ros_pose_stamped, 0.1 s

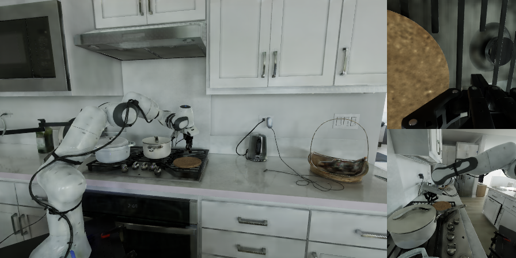R 742 272 87, 24 25 -94, 66 67 34, 0. Camera 47 -817 473, 55 82 -17, 83 -56 -1
pose: {position: {x: 0.7419, y: 0.2723, z: 0.0868}, orientation: {x: 0.370, y: 0.912, z: 0.162, w: 0.065}}
gripper: {position: 0.0000}

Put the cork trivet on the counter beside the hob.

pose: {position: {x: 0.7450, y: 0.2714, z: 0.0654}, orientation: {x: 0.370, y: 0.913, z: 0.162, w: 0.065}}
